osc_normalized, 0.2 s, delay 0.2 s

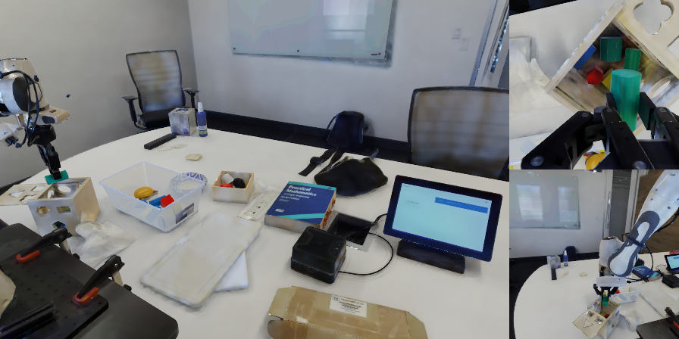R 364 378 195, -1 -1 -100, 26 97 -1, 28. Camera -61 -625 642, 76 47 -45, 52 -86 -3

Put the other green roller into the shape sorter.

[0.009, 0.002, -0.169, 0.000, 0.000, 0.000, 1.00]
